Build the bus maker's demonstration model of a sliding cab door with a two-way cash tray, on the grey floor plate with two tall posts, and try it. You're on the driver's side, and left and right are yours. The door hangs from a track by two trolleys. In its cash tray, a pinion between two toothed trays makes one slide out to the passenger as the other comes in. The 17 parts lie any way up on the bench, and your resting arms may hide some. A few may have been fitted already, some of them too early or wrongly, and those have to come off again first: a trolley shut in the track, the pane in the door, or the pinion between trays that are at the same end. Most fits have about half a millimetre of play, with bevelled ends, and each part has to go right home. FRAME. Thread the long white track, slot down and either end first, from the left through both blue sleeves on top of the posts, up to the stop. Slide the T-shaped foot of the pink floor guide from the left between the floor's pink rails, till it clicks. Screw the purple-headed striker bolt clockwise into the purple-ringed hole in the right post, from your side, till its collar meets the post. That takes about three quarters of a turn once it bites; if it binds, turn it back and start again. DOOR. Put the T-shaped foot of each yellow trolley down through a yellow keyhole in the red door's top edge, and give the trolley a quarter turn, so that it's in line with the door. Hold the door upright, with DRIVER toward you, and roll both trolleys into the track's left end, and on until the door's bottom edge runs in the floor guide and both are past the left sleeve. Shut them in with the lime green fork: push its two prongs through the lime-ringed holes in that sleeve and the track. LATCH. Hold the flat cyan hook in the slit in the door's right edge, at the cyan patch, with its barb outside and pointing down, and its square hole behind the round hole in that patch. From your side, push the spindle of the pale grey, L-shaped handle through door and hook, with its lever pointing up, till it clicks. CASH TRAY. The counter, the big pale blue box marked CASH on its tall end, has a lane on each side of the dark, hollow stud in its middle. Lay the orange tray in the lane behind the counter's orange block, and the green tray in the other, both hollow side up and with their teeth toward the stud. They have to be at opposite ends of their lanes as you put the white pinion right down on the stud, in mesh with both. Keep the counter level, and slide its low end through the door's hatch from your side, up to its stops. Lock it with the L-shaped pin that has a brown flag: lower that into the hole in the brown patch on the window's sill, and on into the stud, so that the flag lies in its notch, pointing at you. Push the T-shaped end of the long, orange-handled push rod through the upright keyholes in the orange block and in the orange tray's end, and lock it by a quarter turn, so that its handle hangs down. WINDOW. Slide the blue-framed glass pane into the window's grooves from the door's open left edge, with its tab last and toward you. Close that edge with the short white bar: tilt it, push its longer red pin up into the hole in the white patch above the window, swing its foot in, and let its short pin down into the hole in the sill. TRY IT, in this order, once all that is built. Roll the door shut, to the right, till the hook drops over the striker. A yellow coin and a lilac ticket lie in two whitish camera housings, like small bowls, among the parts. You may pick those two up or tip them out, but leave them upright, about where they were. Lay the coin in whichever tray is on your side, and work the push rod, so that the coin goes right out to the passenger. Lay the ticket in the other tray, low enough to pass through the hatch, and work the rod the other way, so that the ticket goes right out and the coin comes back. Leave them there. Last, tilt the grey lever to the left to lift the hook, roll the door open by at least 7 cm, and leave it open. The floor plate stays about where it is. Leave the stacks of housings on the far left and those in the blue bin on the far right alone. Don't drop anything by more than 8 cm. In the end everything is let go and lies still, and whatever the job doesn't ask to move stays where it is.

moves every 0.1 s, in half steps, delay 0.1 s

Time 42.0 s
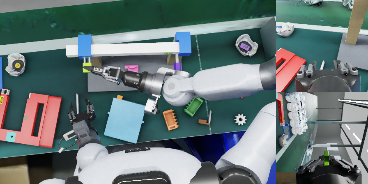C580 R457742312403501524499400498012e606692299 L443802295471564571593500538049e441752154

R501500482 L513478511512514497485
R500500470 L519464517518520497489e402470497
R500498464 L525454522524526496500e390464500
R501500458 L530450524524530496500
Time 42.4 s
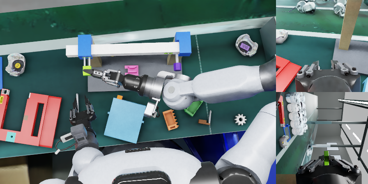C580 R457742307403501524498400498012e607692298 L448796299484554582597493524034e429748154

R503500456 L525454520524528496500
R517514451499498492490 L525450522526528496500
R532530450497500484490 L525454522524528498500
R553550452498500470490 L524454524524528498500
